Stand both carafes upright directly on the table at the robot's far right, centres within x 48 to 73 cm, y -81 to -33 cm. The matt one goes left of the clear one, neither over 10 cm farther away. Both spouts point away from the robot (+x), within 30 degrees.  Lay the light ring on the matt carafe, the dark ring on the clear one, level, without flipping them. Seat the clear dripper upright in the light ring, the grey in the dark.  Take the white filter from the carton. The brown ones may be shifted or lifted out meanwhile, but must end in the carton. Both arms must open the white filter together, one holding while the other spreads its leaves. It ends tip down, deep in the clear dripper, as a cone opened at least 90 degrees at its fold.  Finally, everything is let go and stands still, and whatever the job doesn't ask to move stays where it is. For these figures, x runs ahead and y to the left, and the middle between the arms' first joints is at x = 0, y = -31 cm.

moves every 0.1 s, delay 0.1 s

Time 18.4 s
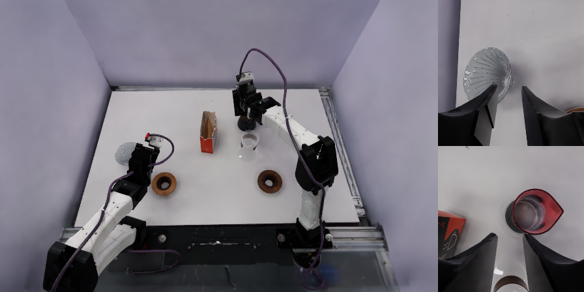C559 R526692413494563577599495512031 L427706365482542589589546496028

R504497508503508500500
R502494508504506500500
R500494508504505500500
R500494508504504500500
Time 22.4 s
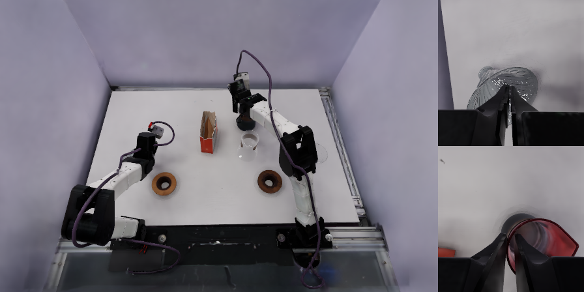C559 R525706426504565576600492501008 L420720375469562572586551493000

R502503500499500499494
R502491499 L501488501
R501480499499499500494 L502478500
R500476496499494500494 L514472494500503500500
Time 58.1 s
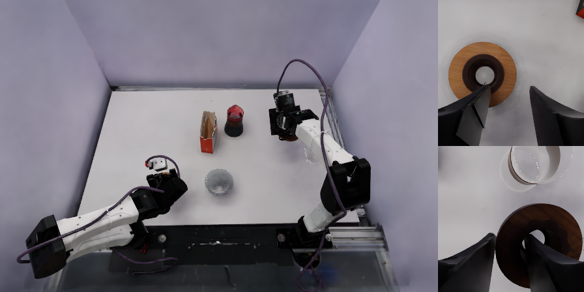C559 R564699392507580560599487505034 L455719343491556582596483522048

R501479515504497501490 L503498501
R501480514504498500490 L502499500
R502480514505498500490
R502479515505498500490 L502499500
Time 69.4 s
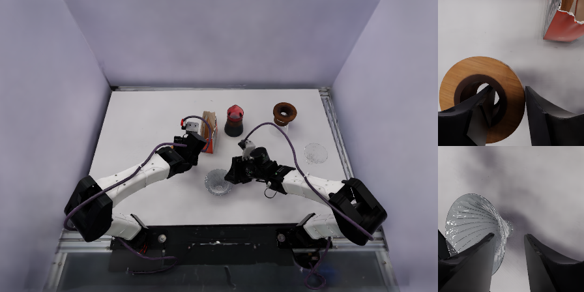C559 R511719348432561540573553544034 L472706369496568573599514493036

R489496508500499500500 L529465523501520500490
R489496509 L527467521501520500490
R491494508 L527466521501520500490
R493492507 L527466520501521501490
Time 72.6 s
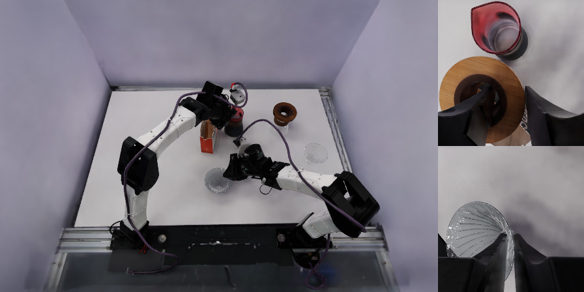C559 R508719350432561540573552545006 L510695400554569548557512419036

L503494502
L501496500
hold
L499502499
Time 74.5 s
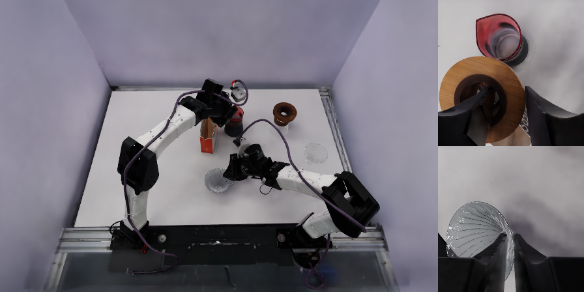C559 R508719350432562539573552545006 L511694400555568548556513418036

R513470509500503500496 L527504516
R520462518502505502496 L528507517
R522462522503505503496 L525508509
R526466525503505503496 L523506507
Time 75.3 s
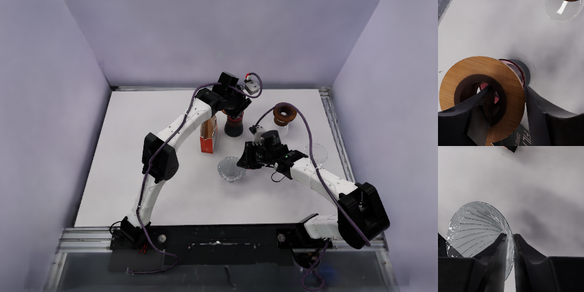C559 R524708359439565544579551533006 L526695412557566550556514418036

R531467527505504503496 L508519498498499502490
R520474519505501503496 L505513499
R520475518504501503496 L504511499
R522474519504502503496 L504513499
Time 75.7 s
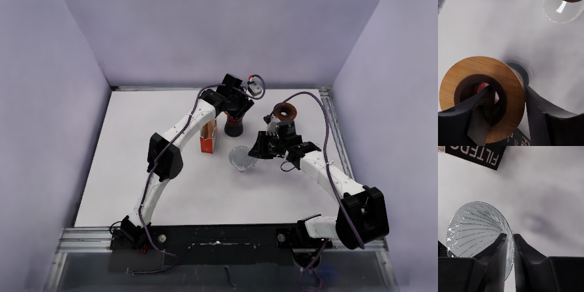C559 R533703366441565548581552529006 L527699412556568548556513418036

R529470525504503503496 L504516499
R534470530504505502496 L504516499
R533473528503504502496 L505511500
R532477526502503501496 L505508501502499498490
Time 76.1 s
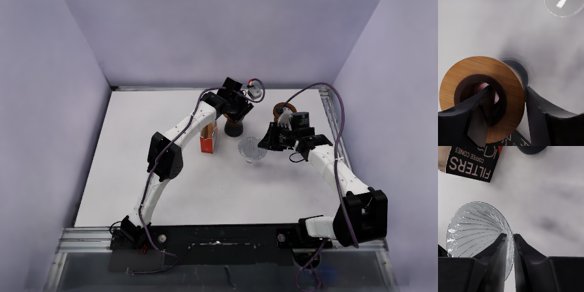C559 R544695373444563554582552524006 L526705411555570547555512418036

R532478524502503501496 L505504500502499498490
R533477525502504501496 L503504497
R533477525502504502496 L501505495
R533477526502504502496 L500505494499499501514
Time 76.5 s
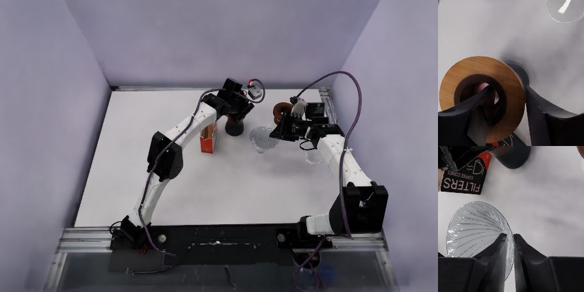C559 R555689381448563558584551518006 L527704413556567549556513418036

R534477526502504502496 L500505494499499501513
R534477525502504502496 L500505494499499501513
R533477525502504502496 L500501495
R533477525502504502496 L499499494
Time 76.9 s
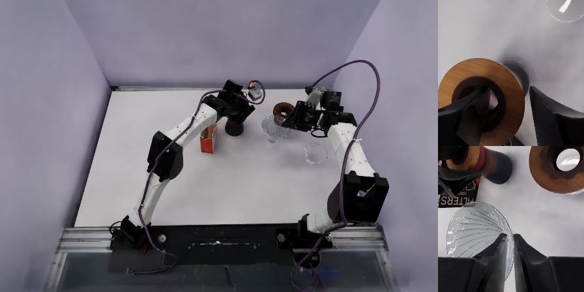C559 R567684389453563561585552512006 L528706413555567549556514418048

R533477525502504501496 L500499494
R534478524502504501496 L496490491
R534478524502504501496 L492481489500499499500
R525483517501503502496 L491480489
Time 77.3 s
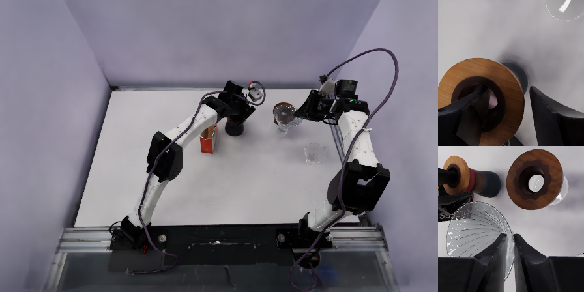C559 R578678396457563565586551507006 L527706411555568549557513419048

R520485514 L488470488502500498500
R517487512501501502496 L487463489504500497500
R512489510 L481462487504496498500
R508491507 L477461488505493498500
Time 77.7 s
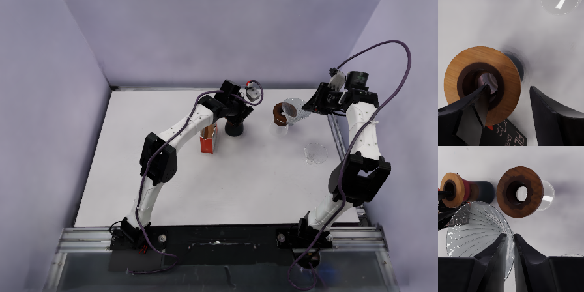C559 R584675401459563566586551504006 L523699406555568549557513419048

R503494503 L473470494506486500491
R500494503502499502496 L472482499506480501491
R501493504503499502496 L472492504506476502487
R501493505503499502496 L473497507506474503493
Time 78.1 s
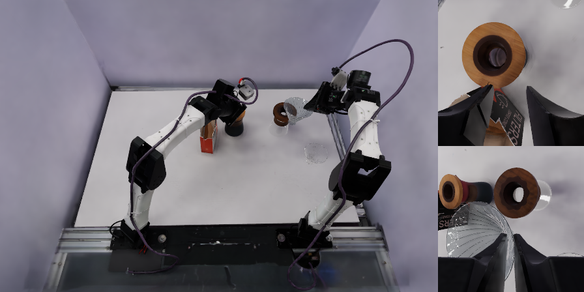C559 R585675400459564565585552503006 L515693401546567558568515428038

R501493504503499501496 L472496509506473503490
R501495504 L470492510507472502494
R501498502 L468489510507471502490
R501499502 L467489508506471502493
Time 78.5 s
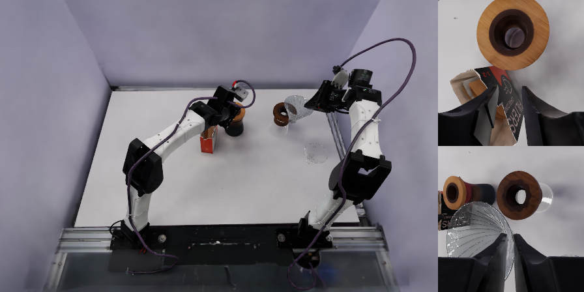C559 R585673401457562566585553505006 L507695401527568568582520447026

L466490506506471503490
L465494503504470504494
L464496501503471505493
L465496501503472505500
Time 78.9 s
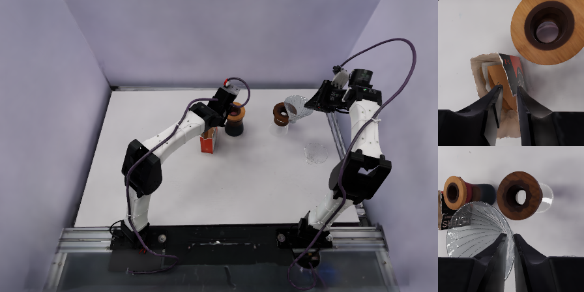C559 R585674401457562566585553505006 L499695402507567574592524470016

L472494503503478505500
L476493504503481504500
L480493505503483504500
L482498505502485504500
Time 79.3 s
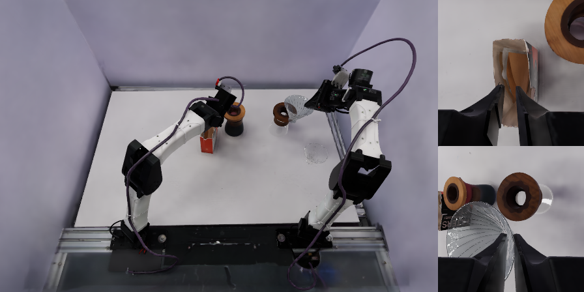C559 R585674401457562566585553506006 L492693401492566575596526488014

L483501506501486505500
L486505506501489505500
L486506506500489505500
L485506506500489505500
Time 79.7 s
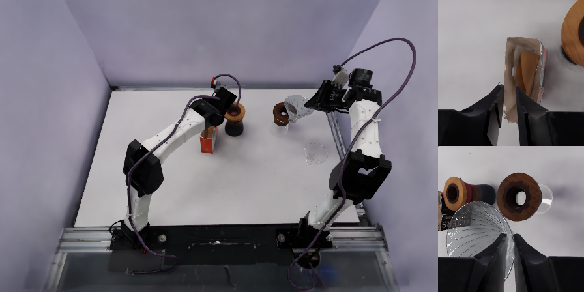C559 R585674401457562566585553506006 L489693400484565574596527497014

L486505506500489505500
L488504507500491505500
L490504507500494505500
L492503507501495504500
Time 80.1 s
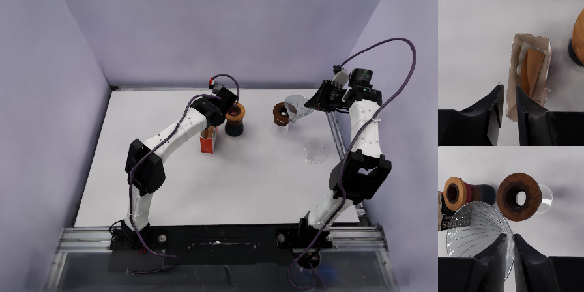C559 R585673401457562566585553506006 L487693400479566572596528503014

L493503507501497504500
L494503508501497504500
L494503508501497504500
L496503507501498504500
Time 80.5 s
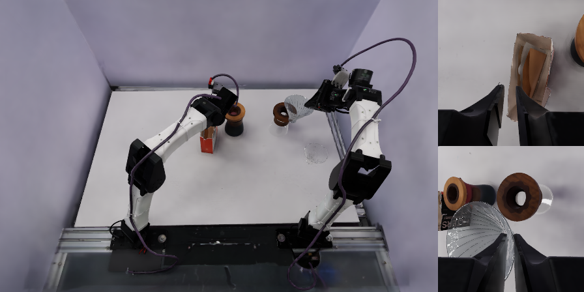C559 R585673401457562566585553506006 L487693400477565572596529504014

L497502505500499503500
L497500502
L498498502
L498498501
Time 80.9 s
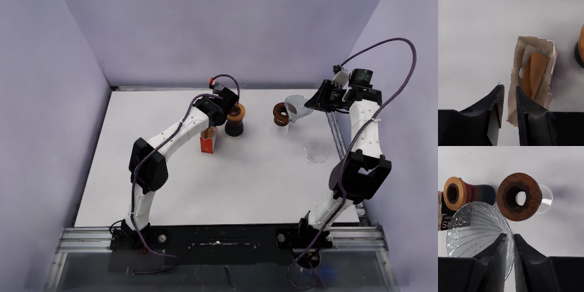C559 R585673401457562566585553506006 L487694401474564572595531506014

L498499501
hold
hold
hold
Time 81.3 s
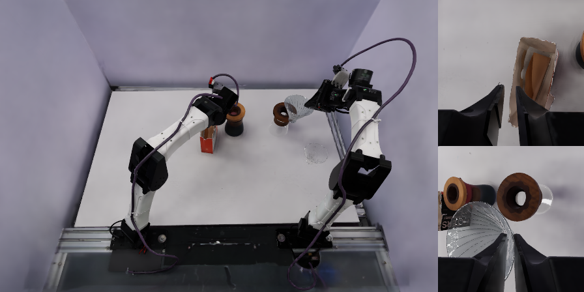C559 R585673401457562566585553506006 L486694401474564572595531506014

hold
hold
R498502511501501499496 L503503509500502499500
R496504522 L505506519500503499500
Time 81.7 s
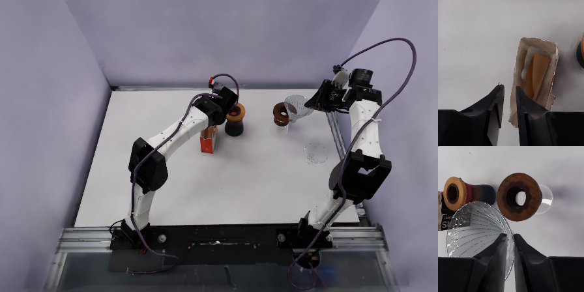C559 R585673401457562566585553506006 L486694401474564572595532506014

R494506535502500498496 L508510529500505499500
R492510543502500498496 L511514535500506499500
R490515540 L513519531499507498500
R491517535501501498496 L514519527500507497500
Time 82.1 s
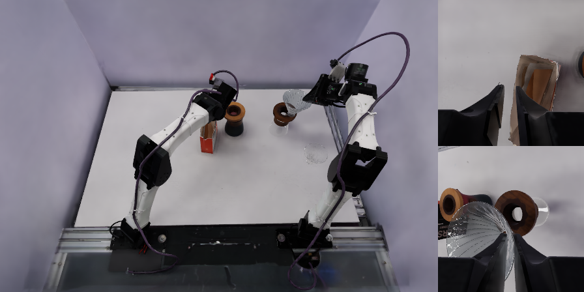C559 R584676413458561567586550508006 L486697410474564573594534504014

R494517522 L513519517500506496500
R496517514 L512519511501505496500
R497517507 L511514507501504496500
R497522503 L509513503500503497500
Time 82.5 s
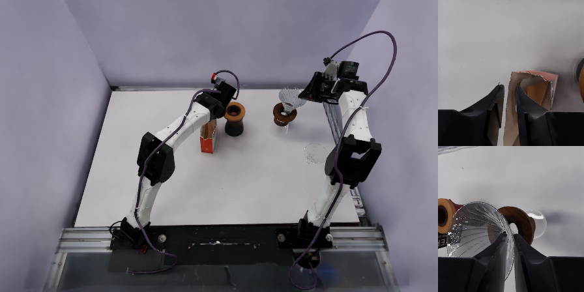C559 R584680418460560569587548509006 L487701414477563574594534501014

R496525500 L507510501500503497500
R496525498 L507509501499502497500
R496526496496501500496 L506510500499502497500
R496526494495501500496 L506507500499502497500
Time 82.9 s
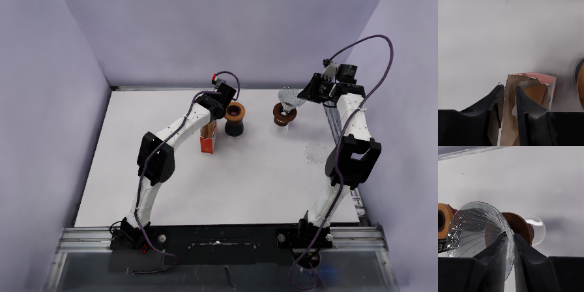C559 R583681420459556572587549511006 L488701415477563574594533500014

R497526493493501500526 L505507500499502498500
R497525492492501499526 L504505499
R498525491492501499522 L502503499
R497521492493501499500 L501501499
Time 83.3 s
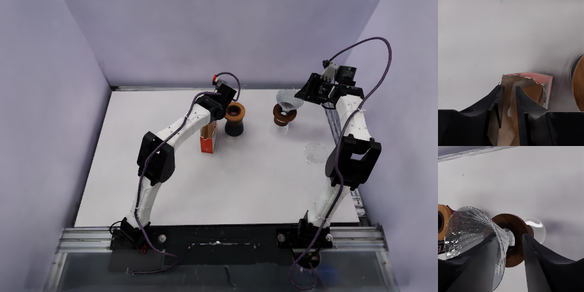C559 R583683420459557572587549510031 L489703415480564574595531499014

R497519493494501500500
R498511496496500500500
R499504499
hold
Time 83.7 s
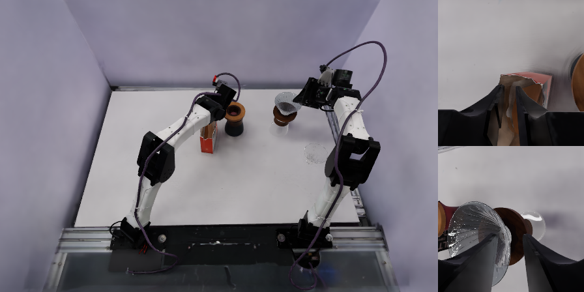C559 R583688418460561569587549507031 L489704415480565574595531498014

hold
R503489497503501499500
R507478493505502499500
R511467487508503498500
R515455483510504497500
R514458472514504491500
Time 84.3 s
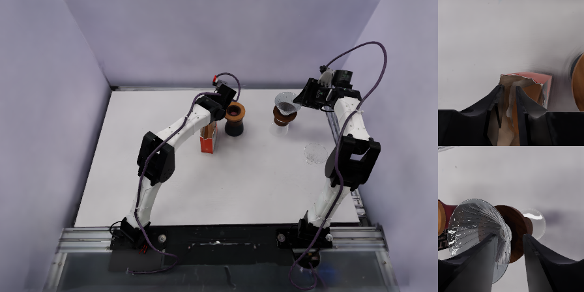C559 R583685416461560570587549507031 L489704415480565574595531498014

R513469465515505485500
R507491459514504480500
R506500464515503477500
R506499479514502480500
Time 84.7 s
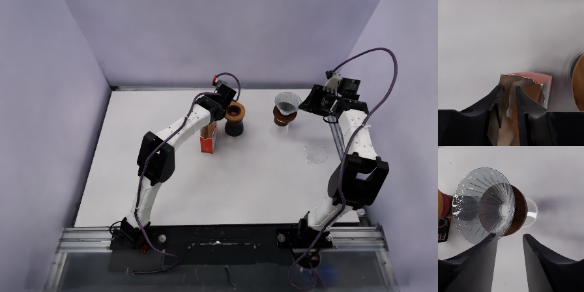C559 R585683402472559575593536507031 L489704415480565574595531498014

R505501482513502479500
R507502481513502477500
R506502482511502481500
R506500479511502479500
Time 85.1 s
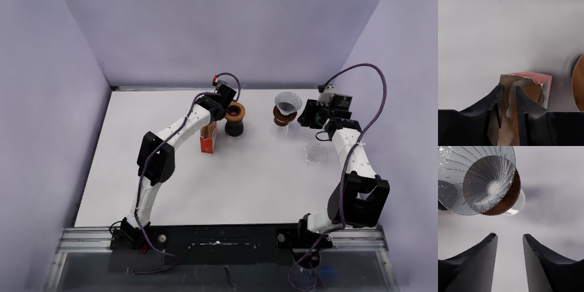C559 R584690392482561577598518508031 L489704415480565574595531498014

R507499479512503477500
R507501482510503480500
R506503478509503479500
R509502479510504478500
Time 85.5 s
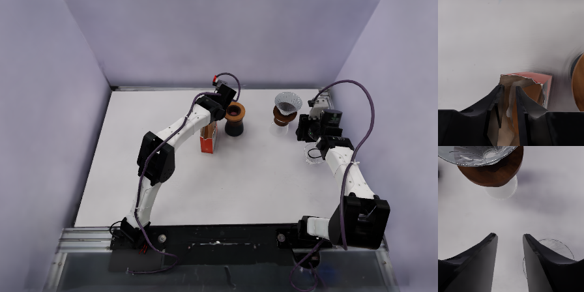C559 R583694384493559580600499510031 L489704415480565574595531498014

R508504481508504481500
R507504478508504480500
R509503479508504479500
R508504481507504481500
